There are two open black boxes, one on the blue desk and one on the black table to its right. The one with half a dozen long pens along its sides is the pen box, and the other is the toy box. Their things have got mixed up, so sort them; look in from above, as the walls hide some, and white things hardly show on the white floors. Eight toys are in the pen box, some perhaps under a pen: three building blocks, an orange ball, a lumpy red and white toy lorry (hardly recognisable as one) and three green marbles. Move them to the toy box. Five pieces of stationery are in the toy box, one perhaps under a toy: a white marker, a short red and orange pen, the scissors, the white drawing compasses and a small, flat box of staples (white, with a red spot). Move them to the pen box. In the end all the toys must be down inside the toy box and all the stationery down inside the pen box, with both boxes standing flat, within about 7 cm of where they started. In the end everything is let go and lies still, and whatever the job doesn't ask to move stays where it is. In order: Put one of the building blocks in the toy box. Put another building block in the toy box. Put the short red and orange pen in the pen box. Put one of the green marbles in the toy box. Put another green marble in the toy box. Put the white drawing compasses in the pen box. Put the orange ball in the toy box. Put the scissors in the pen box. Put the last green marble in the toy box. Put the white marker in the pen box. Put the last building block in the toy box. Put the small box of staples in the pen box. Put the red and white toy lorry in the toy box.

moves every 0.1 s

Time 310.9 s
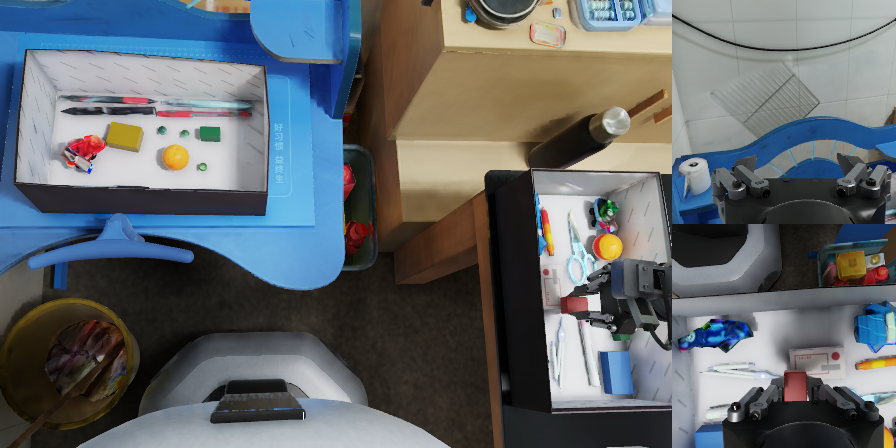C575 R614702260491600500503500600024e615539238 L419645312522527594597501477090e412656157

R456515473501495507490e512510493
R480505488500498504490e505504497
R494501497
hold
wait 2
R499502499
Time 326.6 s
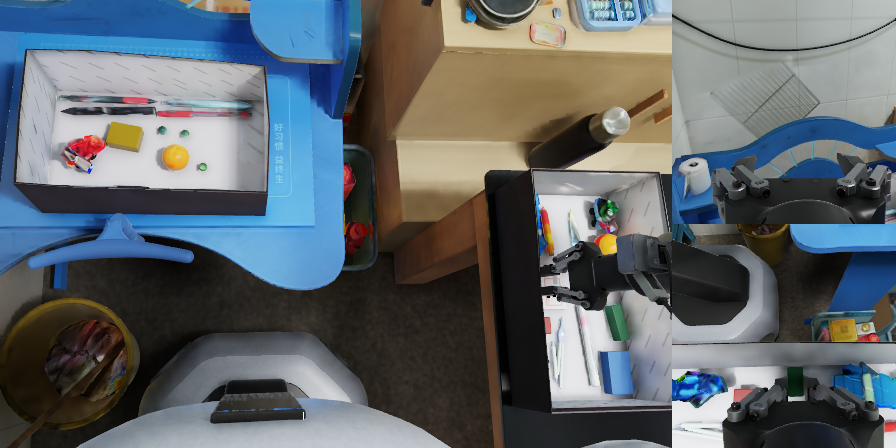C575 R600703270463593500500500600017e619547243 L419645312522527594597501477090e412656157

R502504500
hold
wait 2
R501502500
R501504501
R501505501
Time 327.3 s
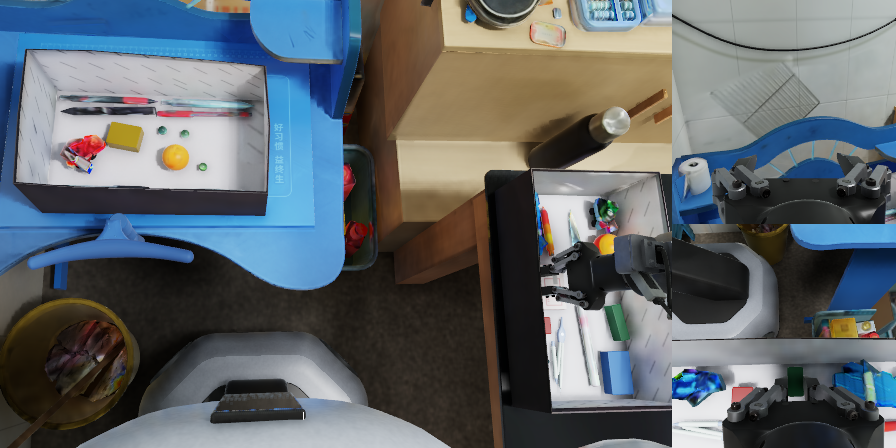C575 R601704270463593500500500600017e620549244 L419645312522527594597501477090e412656157

R501505500
R501505500
R500505500e506506495
R500504500e506505495
R500503501
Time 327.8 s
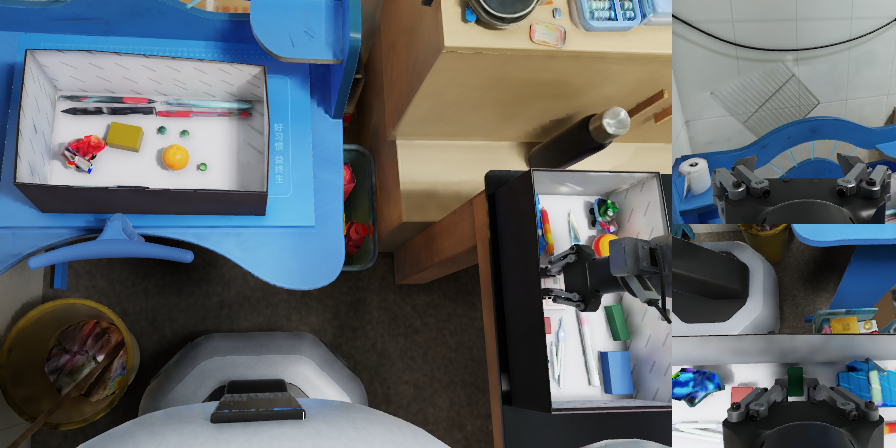C575 R601707270463593500500500600017e622551243 L419645312522527594597501477090e412656157

R501503502
R500504500
R500504500
R500504500
R501504500
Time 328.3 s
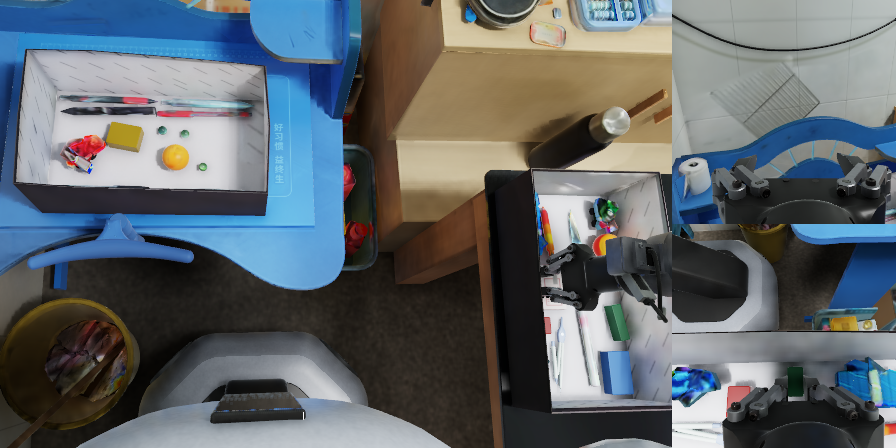C575 R601708270463593500500500600017e623552243 L419645312522527594597501477090e412656157

R501504500
R500500500
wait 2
R500499500
R500498499
R500498499
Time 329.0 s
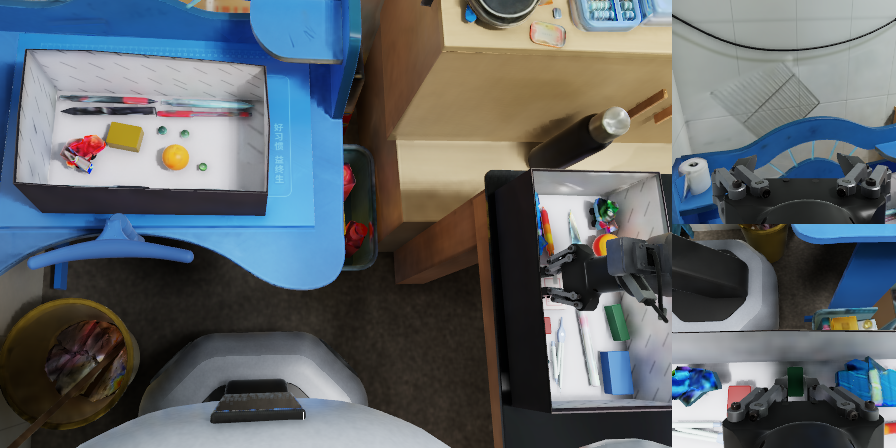C575 R601708270463593500500500600017e623552243 L419645312522527594597501477090e412656157

hold
hold
hold
R499499500500499500516
R500499500500499500516
R500500500500500500514
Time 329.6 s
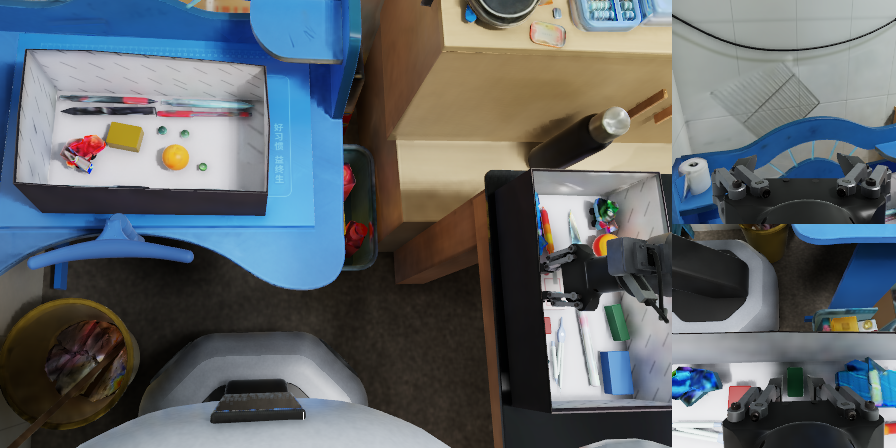C575 R601708270463593500499500600030e622551243 L419645312522527594597501477090e412656157

hold
hold
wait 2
R500493500
R500487500
R501473503
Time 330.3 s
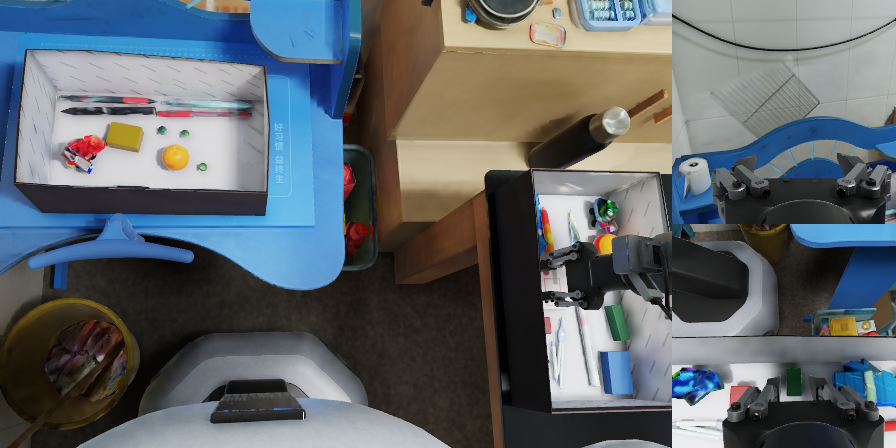C575 R601703270463593499500500600032e621548242 L419645312522527594597501477090e412656157

R502462505
R507464511500499500494
R509471513500500500494e494486485
R508484510e501494487
R503495506
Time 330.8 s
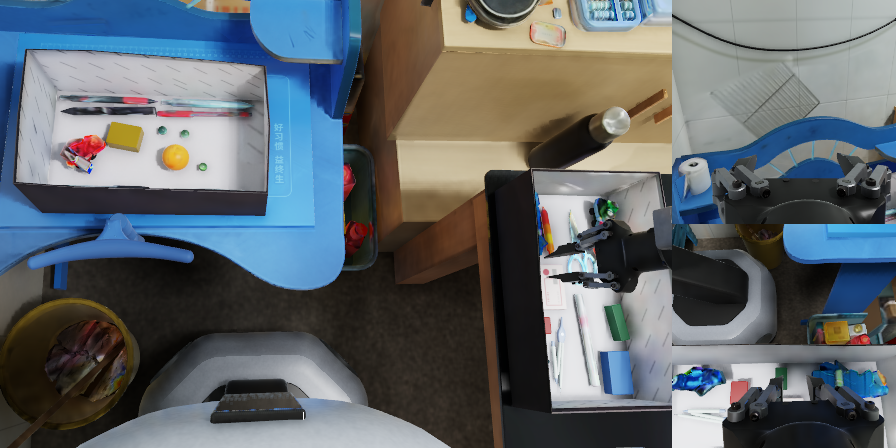C575 R603690275463593499499500600027e616540237 L419645312522527594597501477090e412656157

hold
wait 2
R501500504501502500500e501501499
R501500514503508500500e503501496
R502500527506516500500e506503492
R506500536507523500500e508504488
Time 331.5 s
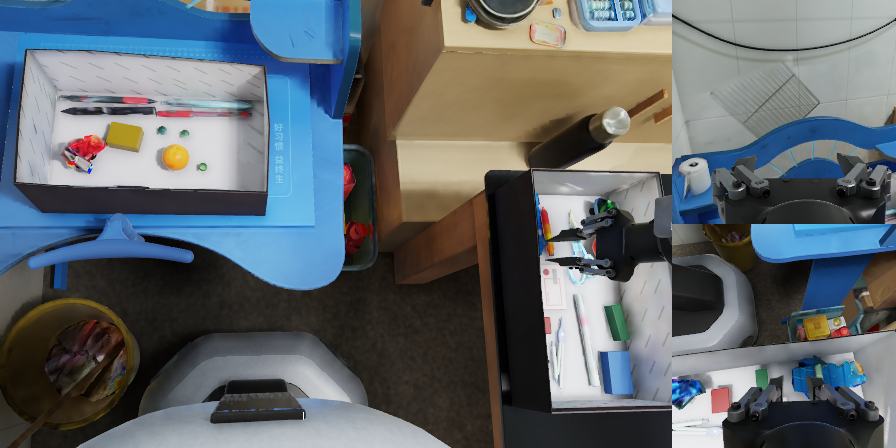C575 R604690283464593511517495598027e617540235 L419645312522527594597501477090e412656157

R510499540507529500500e510505485
R516498539506533500500e511506483
R520499534504536501500e512508481
R522501525502538502500e513509480
R521503514499537503500e512510481
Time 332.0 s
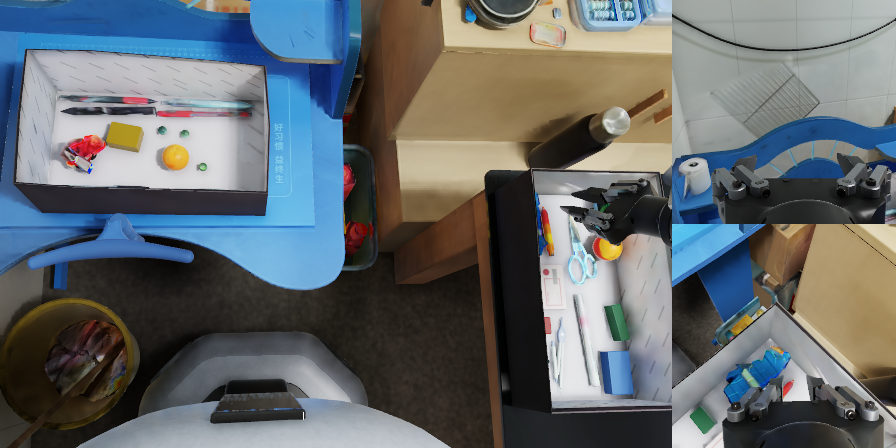C575 R615690300480591536573489567027e623544226 L419645312522527594597501477090e412656157

R517505502495535504500e511511482
R510507493493532506500e511511483
R502508487492528507500e510511485
R497509484491523507500e509511487
R492507485491517507500e507510490
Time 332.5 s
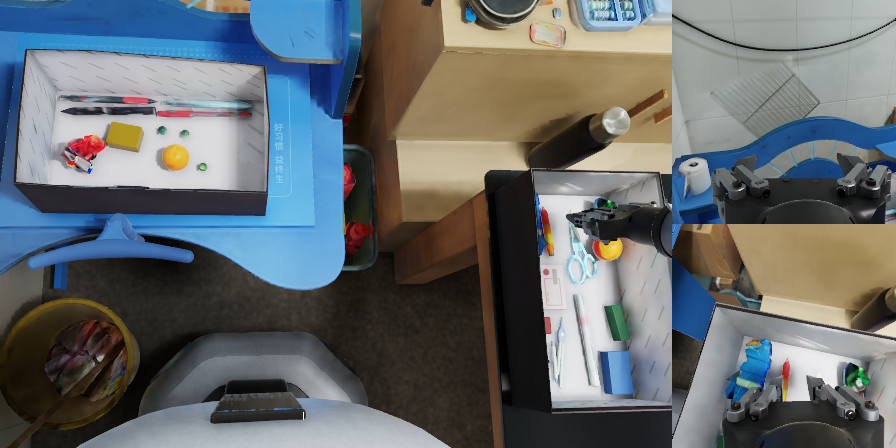C575 R618694294489595530598505521027e628550219 L419645312522527594597501477090e412656157

R492505487493512506500e505507493
R494502493496507503500e503504495
R497501497e501501498
hold
hold
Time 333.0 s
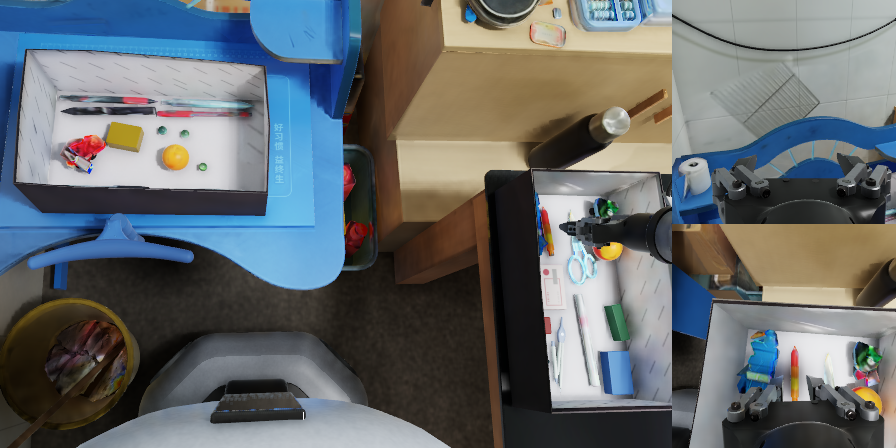C575 R616695291487596526599510512027e630552217 L419645312522527594597501477090e412656157

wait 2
R499507505e504508504
R498522513e512523512
R499526514e514528513
R501514507e507516506
R502503503
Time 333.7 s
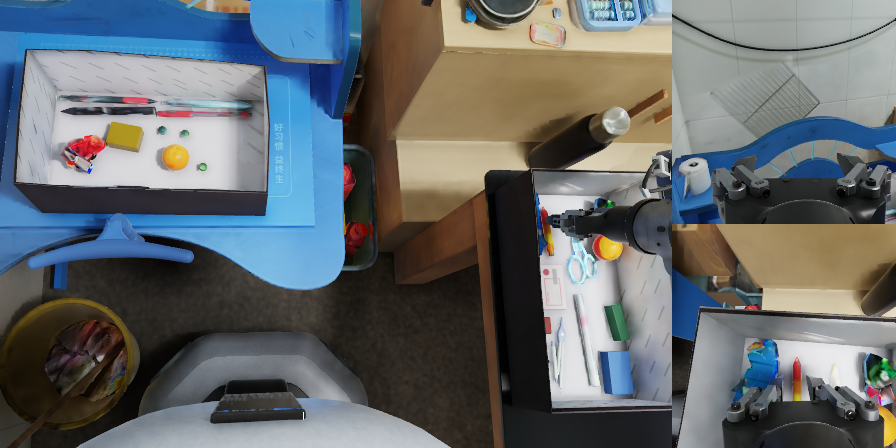C575 R615703296487596526599510512027e634559221 L419645312522527594597501477090e412656157

R502501501
R502501500
R503501499
R503501499
hold
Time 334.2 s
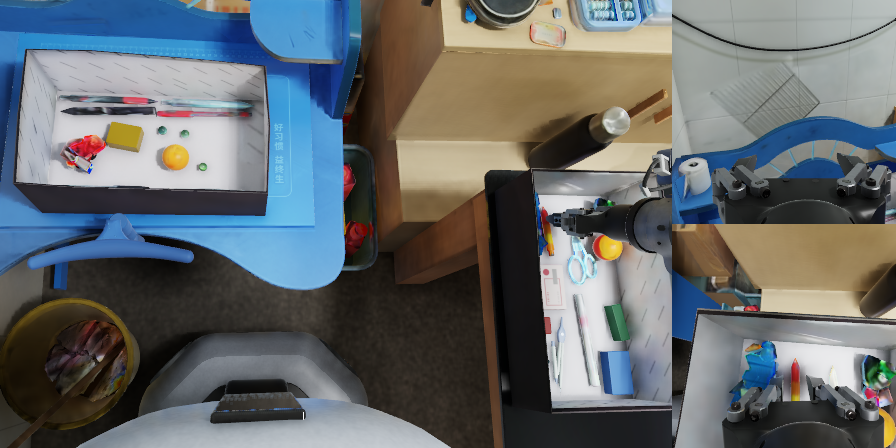C575 R615703296487596526599510512027e634560221 L419645312522527594597501477090e412656157

hold
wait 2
R500502500
R500504500
R500504500
R501504501
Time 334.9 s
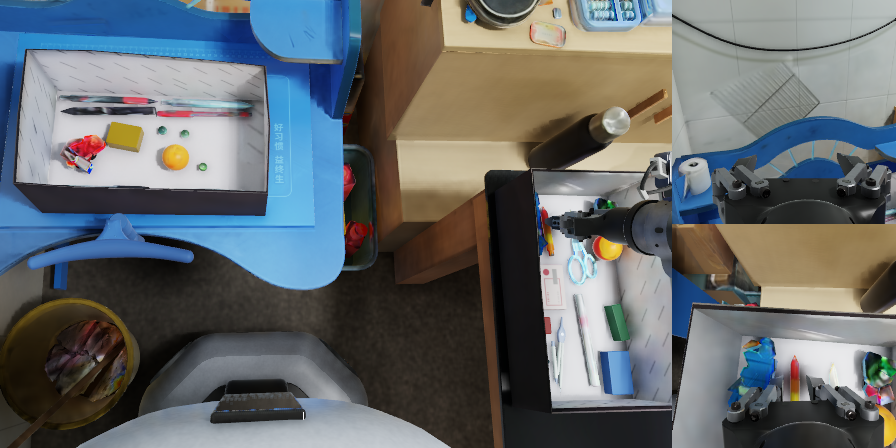C575 R615704295487596525599510512027e634561221 L419645312522527594597501477090e412656157

R501504502
R500504501e499499507
R500504501e498498507
R500504501
R500504502
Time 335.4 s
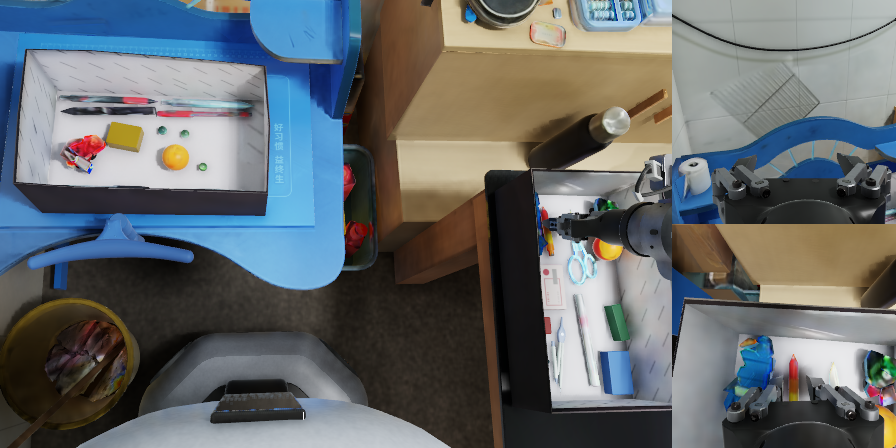C575 R616707295487596525599510512027e634562223 L419645312522527594597501477090e412656157

R500504502
R501504502
R501502502
R501501501
R500502501
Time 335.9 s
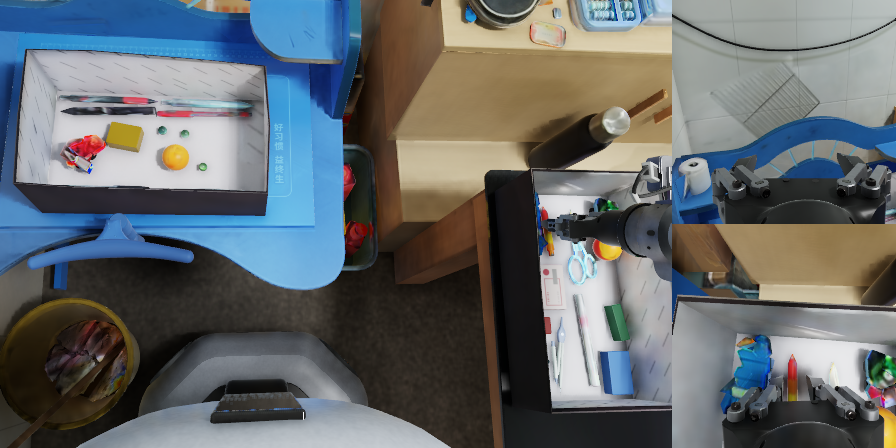C575 R616708295487596525599510512027e635563223 L419645312522527594597501477090e412656157

R500503501
R500502502e499499505
R500501503e499498505
R500501502
R500502502
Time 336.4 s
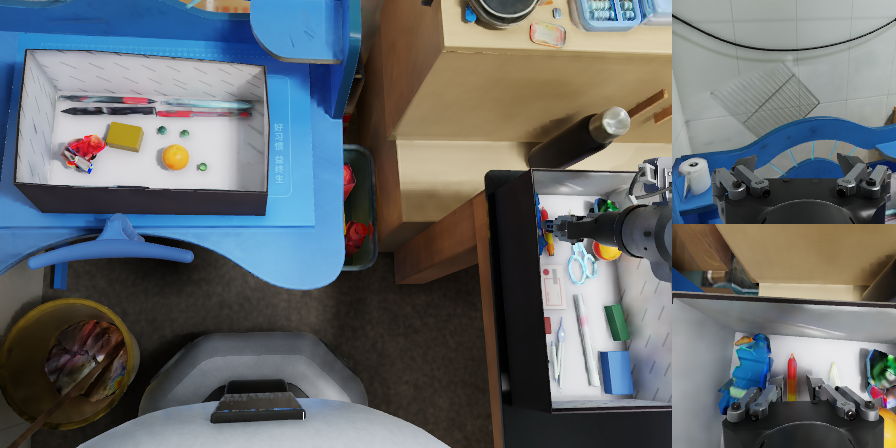C575 R616710295487596525599510512027e635564224 L419645312522527594597501477090e412656157

R500502502
R500500500
R500500500
R500499500
hold
hold
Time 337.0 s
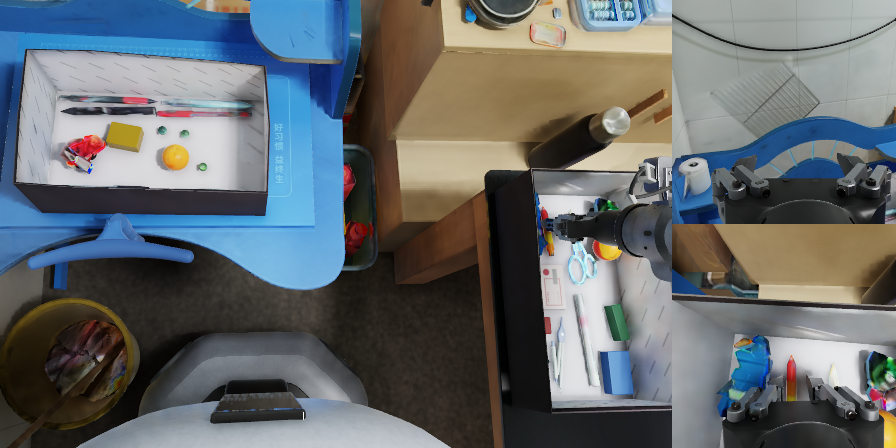C575 R616710296487596526599510512026e635564224 L419645312522527594597501477090e412656157

R500499500500500500474
R500499500500500500474
R499499501500500500485
R499499500500500500491
R499500500500500500491
R500500501500500500491
hold
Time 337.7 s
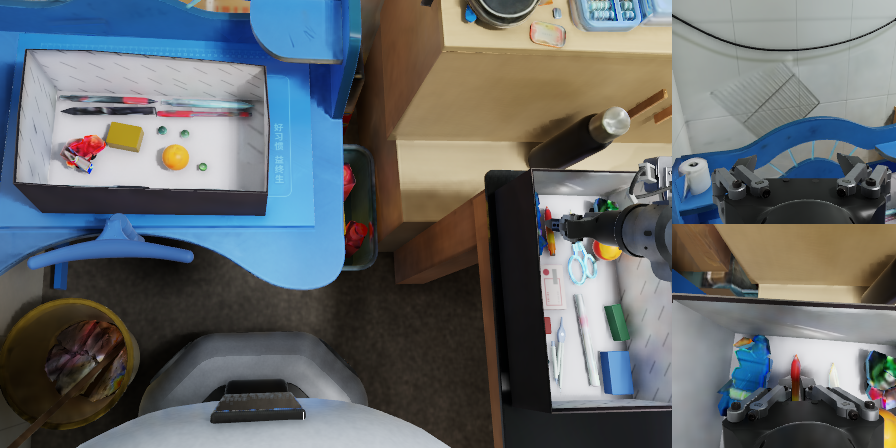C575 R616709296488596526599510512010e635563224 L419645312522527594597501477090e412656157

hold
R500493500
R500486500
R497469501
R493458500
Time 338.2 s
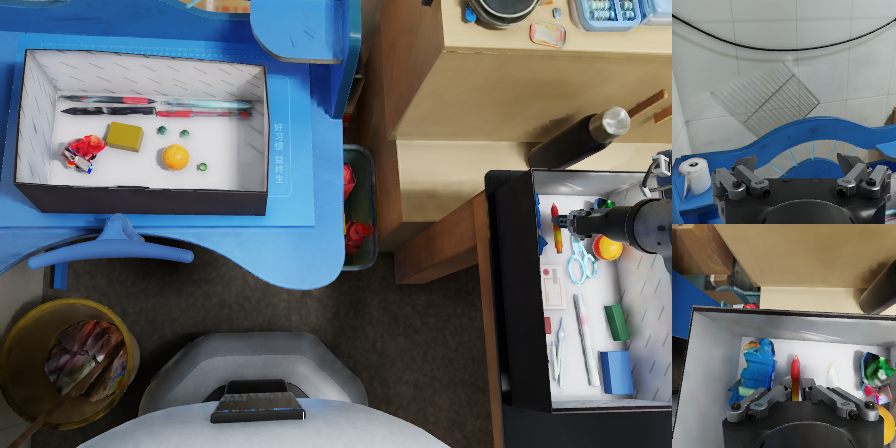C575 R615701296487596525599510511010e631555224 L419645312522527594597501477090e412656157

R487449502
R481447500
R472448502e466456492
R467452503e463458495
R466464502
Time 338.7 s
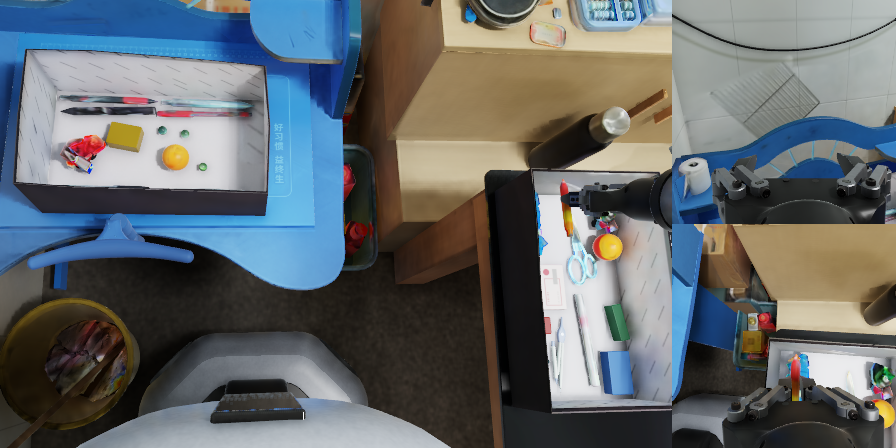C575 R604676297488596526599510511010e616535220 L419645312522527594597501477090e412656157

R470473502
R482486500
R494495501e490492504
Re493495505
R500501498
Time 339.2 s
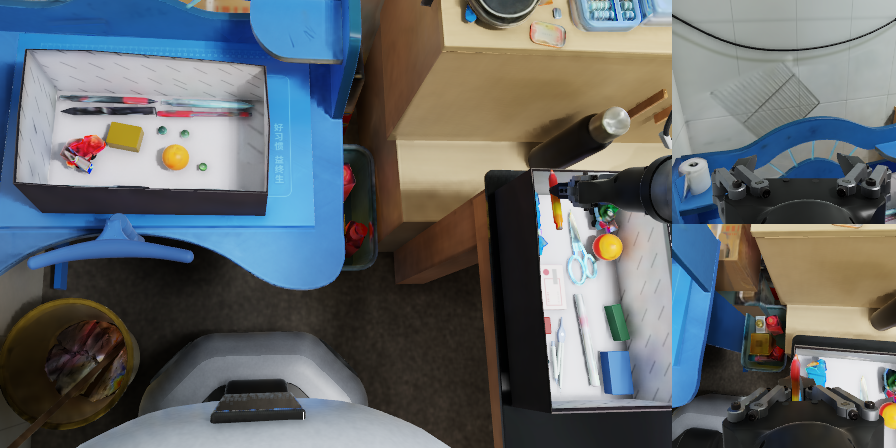C575 R597670297488596526599510512010e611530219 L419645312522527594597501477090e412656157

hold
hold
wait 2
R500499503500499499491e499499502
R500495511501495497491e495497508
R499490523502490495491e491495515
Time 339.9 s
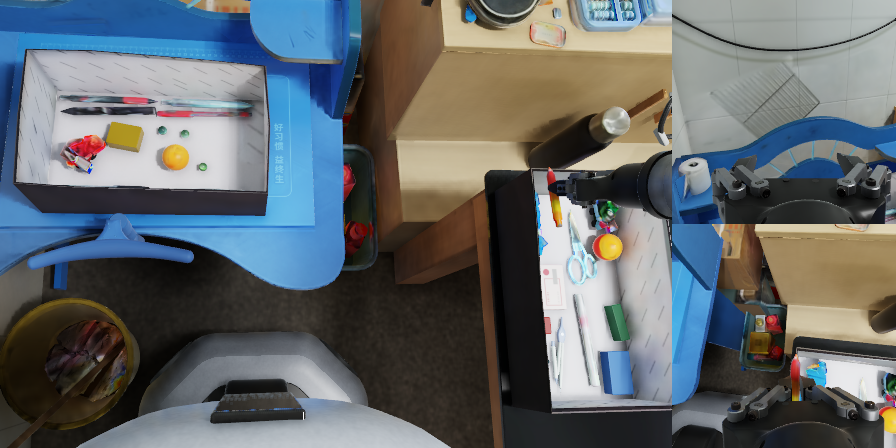C575 R597669300488596525598507517010e609529222 L419645312522527594597501477090e412656157

R495485535503485492491e486493523
R487482544503480491491e482493531
R475482551502476490491e478494538
R462484556502473490491e475497544
R444487557502470491491e472500548
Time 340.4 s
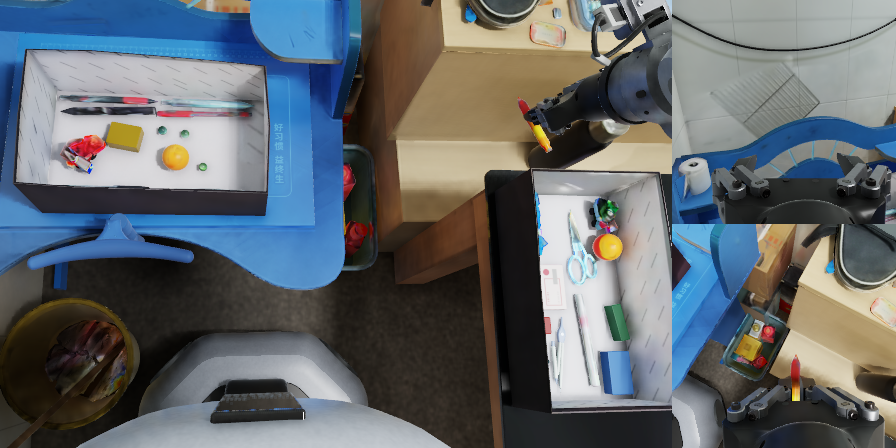C575 R583662322494596526583491555010e598527239 L419645312522527594597501477090e412656157

R428492553501469493491e470505550
R413497546500468495491e468510552
R401502537500468497491e467515552
R393506526500469499491e468520550
R389509514499471501491e469524547
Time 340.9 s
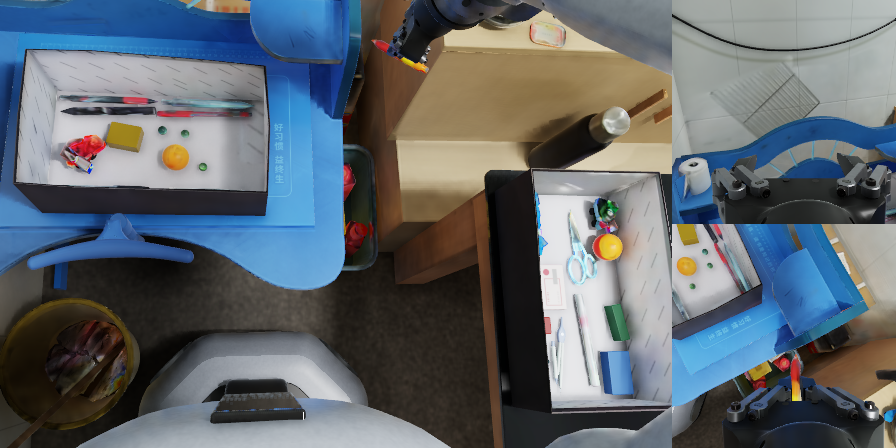C575 R536662340487597520540487591010e582533263 L419645312522527594597501477090e412656157

R391509504498474503491e470527543
R399507496498477504491e472527537
R411505491498481505491e476525530
R426503488498485505491e480523524
R446501490498489505491e486517517
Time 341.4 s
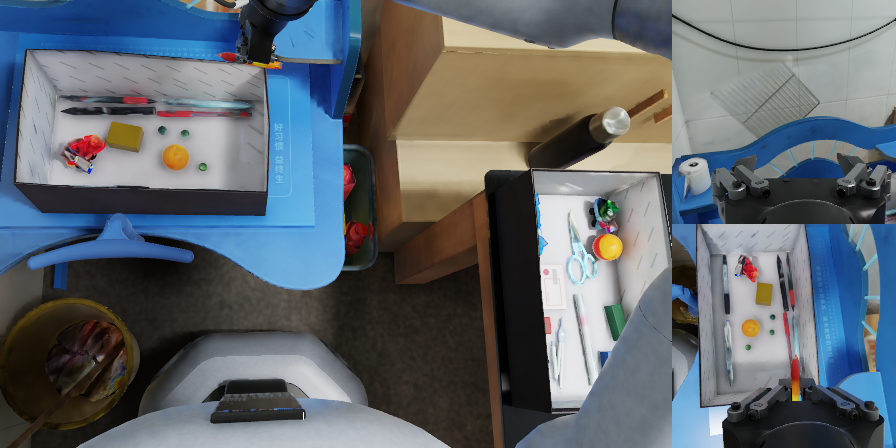C575 R491666335475596509506492600010e569545279 L419645312522527594597501477090e412656157

R468499494499494503491e492510509
R488499500e497504504
R497499501
R499499502
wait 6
R500511502e500508505
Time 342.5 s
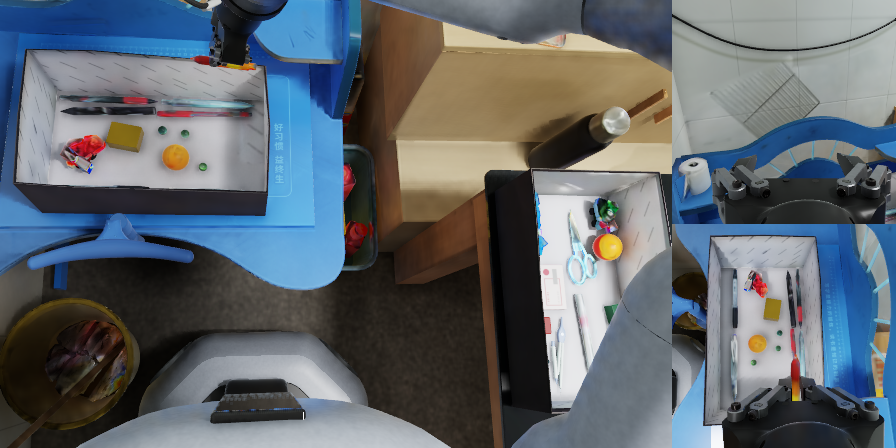C575 R486666334473596508502492600010e567550282 L419645312522527594597501477090e412656157

R499538507e499528518
R497572509e498554530
R496596503e497573534
R495603495e497579529
R496590488e497571519
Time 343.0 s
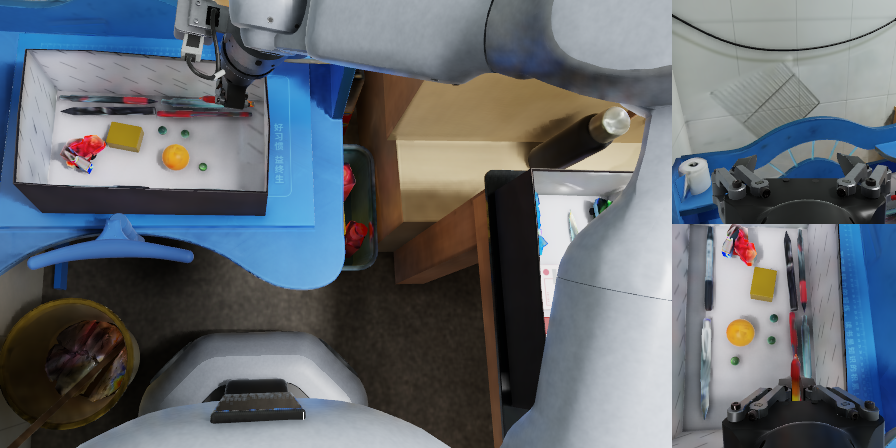C575 R485706336474596508502492600010e566575294 L419645312522527594597501477090e412656157

R497558489e499547509
R498523495e500520503
R498503501
R498499502
hold
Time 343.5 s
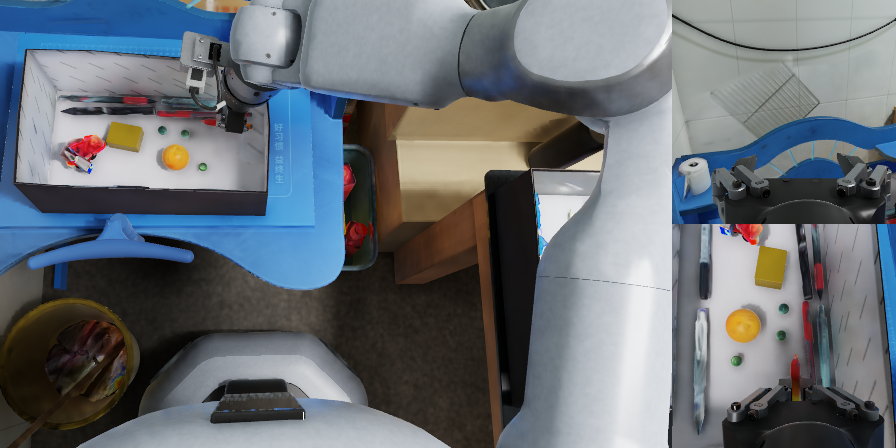C575 R484716334474596508502493600010e566586297 L419645312522527594597501477090e412656157

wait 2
R500501500
R500503500
R500505499
R500506499
R501506499
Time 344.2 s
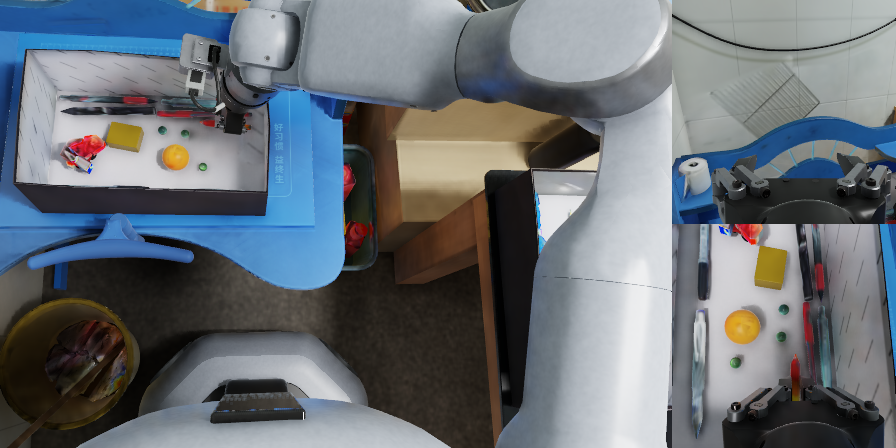C575 R484718334473596508502493600010e565587297 L419645312522527594597501477090e412656157

R501506500
R501504500
R501504500
R501504500
R502505499
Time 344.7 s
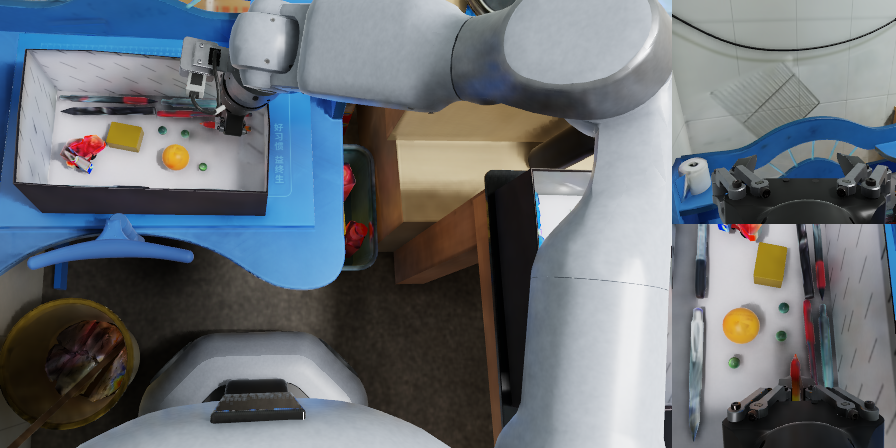C575 R483719334473596508502493600010e565589297 L419645312522527594597501477090e412656157

R501505499
R502505499
R501505499
R501505500
R501505500
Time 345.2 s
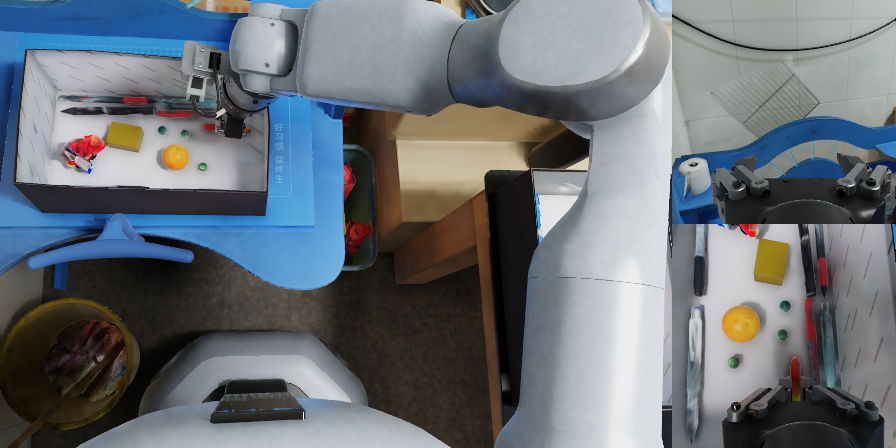C575 R483721334473596508502493600010e565590297 L419645312522527594597501477090e412656157

R502503500
R500500500
hold
hold
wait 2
R501500500500500500516
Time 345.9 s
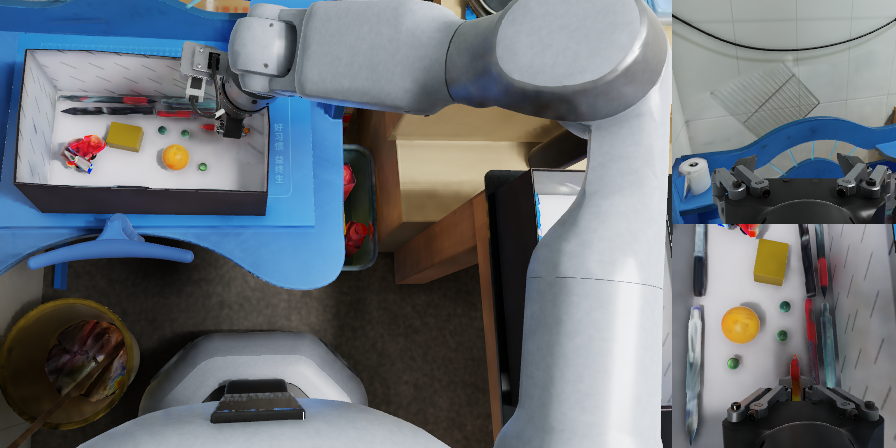C575 R483721334473596508502493600010e564590297 L419645312522527594597501477090e412656157

R501500500500500500516
R501500500500500500514
hold
hold
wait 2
R500494499
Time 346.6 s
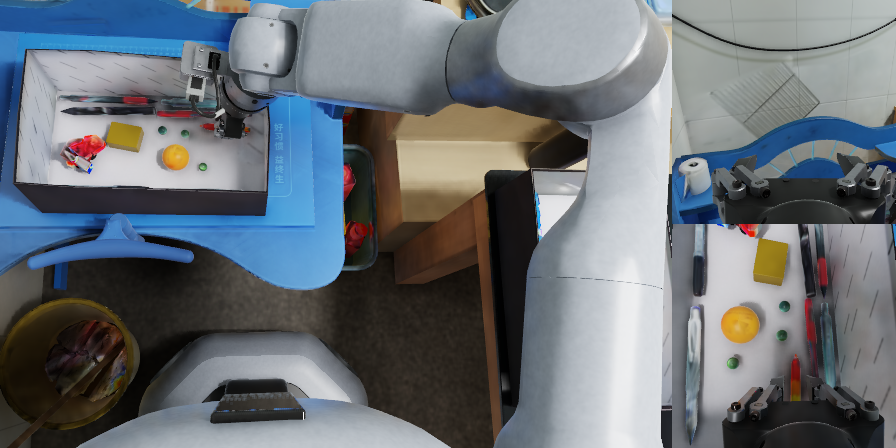C575 R483721334473596508502493600025e565589297 L419645312522527594597501477090e412656157

R499487497
R496478490500500500509
R492474482500500501509
R493483486500499501507
R497494494
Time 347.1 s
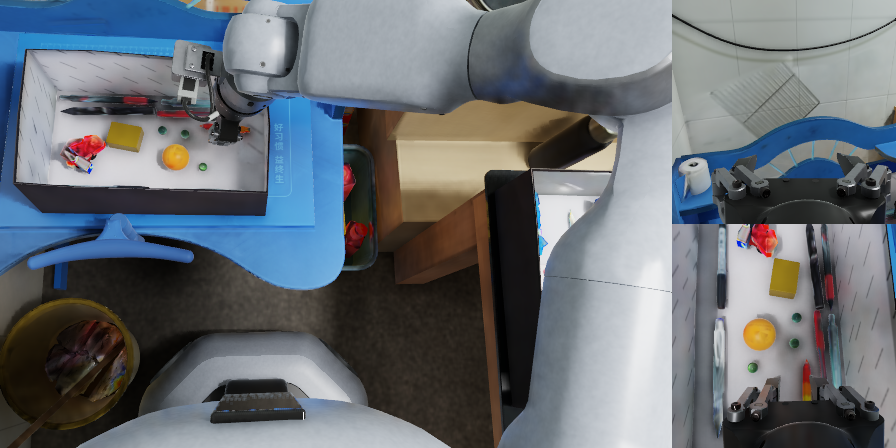C575 R482713329473596508502493600034e567584296 L419645312522527594597501477090e412656157

hold
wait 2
R494503487496499503500e498499500
R486508463489497509500e496498500
R487509458487496510500e495498500
R496505478493498504500e497499500
